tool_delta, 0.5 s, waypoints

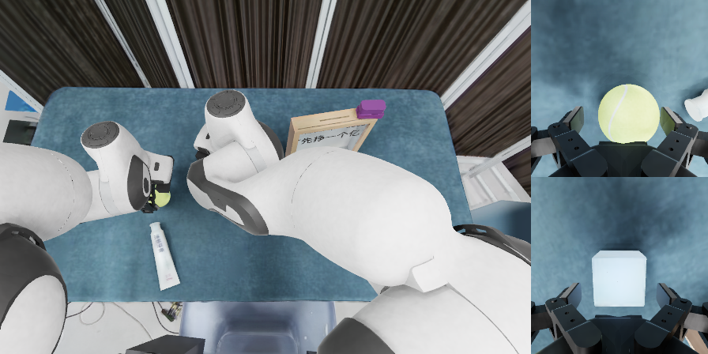R -66 737 313, 0 100 0, 35 0 94, 85. L -307 794 285, -1 100 0, -2 0 -100, 85. Camera 835, 1 92 39, 100 -1 0

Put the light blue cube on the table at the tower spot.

R498498499500500500501 L500502358499500500501
